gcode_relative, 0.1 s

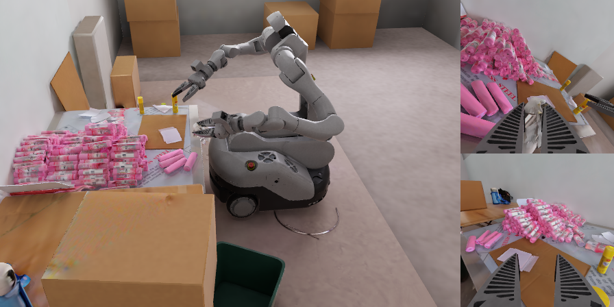R 482 -72 139, 69 63 -35, 67 -75 -2, 72. L 406 256 136, 78 -52 -35, -29 -80 53, 33. Base. Camera 430 1846 1084, -9 -82 -56, -99 11 0

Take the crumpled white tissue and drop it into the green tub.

T1 G91 G1 X6.4 Y0.3 Z-2.0 A-0.3 B0.4 C-1.2 S63.7
T2 G91 G1 X-2.4 Y13.5 Z-1.7 A0.9 B-0.2 C1.0 S0.0
